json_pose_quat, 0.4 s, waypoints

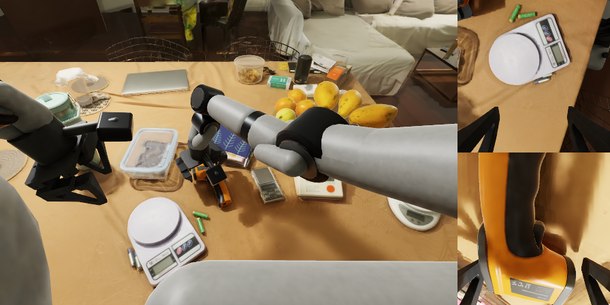R 504 138 27, 7 -3 -100, -53 85 -6, 89. L 290 274 255, 6 -26 -96, -97 -25 1, 63. Base. Camera 63 59 562, 70 1 -71, 1 -100 0
{"right": {"position": [0.504, 0.138, 0.027], "rotation": [0.029, -0.277, 0.960, -0.022], "gripper": 0.089}, "left": {"position": [0.290, 0.274, 0.255], "rotation": [0.086, 0.783, -0.607, 0.103], "gripper": 0.063}, "base": [0.000, 0.000, 0.000]}

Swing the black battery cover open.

{"right": {"position": [0.503, 0.140, 0.024], "rotation": [0.029, -0.277, 0.960, -0.020], "gripper": 0.090}, "left": {"position": [0.291, 0.275, 0.254], "rotation": [0.083, 0.784, -0.607, 0.104], "gripper": 0.062}}
